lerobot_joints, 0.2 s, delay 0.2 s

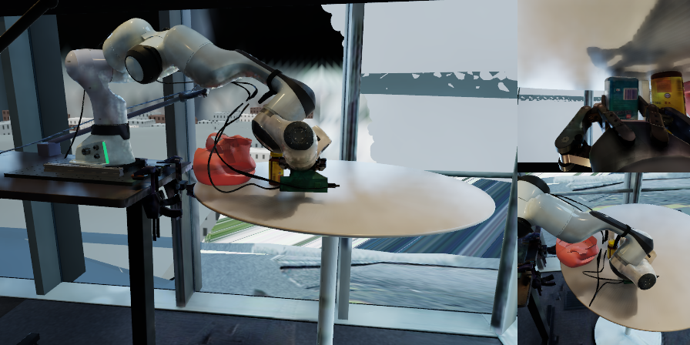R joints -37 73 24 -60 33 97 -127, 681 -51 54, -2 91 -42, -100 -1 1, 60. Camera 728 -1220 289, -16 97 -21, 99 16 0
{"j1.pos": -37.3, "j2.pos": 73.2, "j3.pos": 23.8, "j4.pos": -59.9, "j5.pos": 33.0, "j6.pos": 97.0, "j7.pos": -127.2, "grip.pos": 69}

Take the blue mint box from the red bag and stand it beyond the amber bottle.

{"j1.pos": -37.1, "j2.pos": 74.2, "j3.pos": 23.6, "j4.pos": -59.0, "j5.pos": 32.9, "j6.pos": 97.0, "j7.pos": -127.4, "grip.pos": 90}
